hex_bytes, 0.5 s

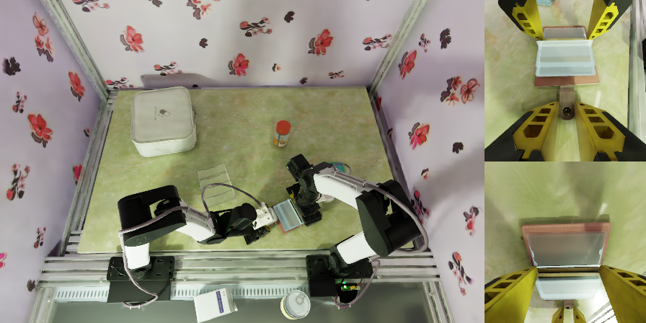R 203 949 362, -1 100 -1, 38 0 -92, 84. L 81 960 310, 71 65 27, 36 0 -93, 20. Camera 972, 0 87 50, 100 0 0

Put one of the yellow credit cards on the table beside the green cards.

8957FF7FA80080080020D8007FC801808800802D39
